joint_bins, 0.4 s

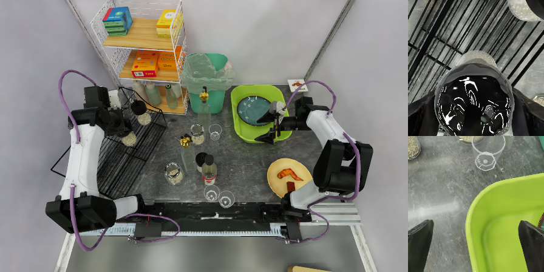R joints -10 94 68 -59 -69 -87, 317 -202 169, 19 92 -34, 98 -18 5, 83. L joints 9 72 77 -61 -3 -2, 283 354 232, 55 12 -83, 20 -98 -1, 61. Camera -114 17 859, 50 2 -86, 0 -100 -2

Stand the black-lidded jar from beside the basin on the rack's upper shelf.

128 128 128 128 128 128 254 127 128 128 128 127 128 61
